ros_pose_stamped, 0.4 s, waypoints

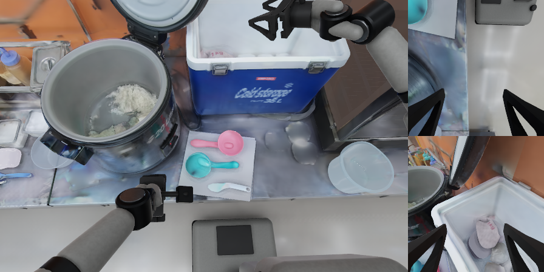R 619 12 466, 52 75 -40, 81 -58 -3, 75. L 202 311 181, 0 1 -100, -100 0 0, 79. Camera 94 183 900, 40 -2 -92, -4 -100 1
right_pose: {position: {x: 0.6192, y: 0.0117, z: 0.4659}, orientation: {x: -0.747, y: -0.377, z: -0.481, w: 0.262}}
right_gripper: {position: 0.0755}
left_pose: {position: {x: 0.2023, y: 0.3114, z: 0.1808}, orientation: {x: -0.706, y: 0.709, z: 0.003, w: 0.001}}
left_gripper: {position: 0.0785}

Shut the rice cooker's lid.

right_pose: {position: {x: 0.6379, y: 0.0653, z: 0.4831}, orientation: {x: -0.702, y: -0.193, z: -0.556, w: 0.401}}
right_gripper: {position: 0.0662}
left_pose: {position: {x: 0.2025, y: 0.3114, z: 0.1809}, orientation: {x: -0.706, y: 0.709, z: 0.003, w: 0.001}}
left_gripper: {position: 0.0798}
